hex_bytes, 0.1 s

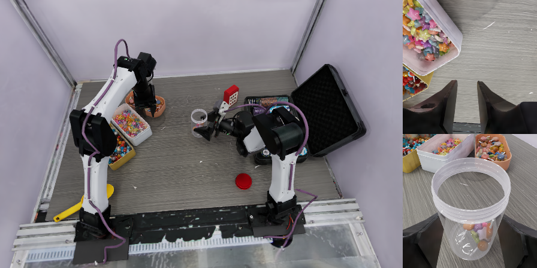R -20 789 558, -93 -1 38, 38 1 93, 64. L -224 751 583, -4 98 18, 99 1 17, 27. Camera 894, -2 84 54, 100 2 0

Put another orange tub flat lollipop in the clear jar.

806802803800800800C11800800800800800800B5B
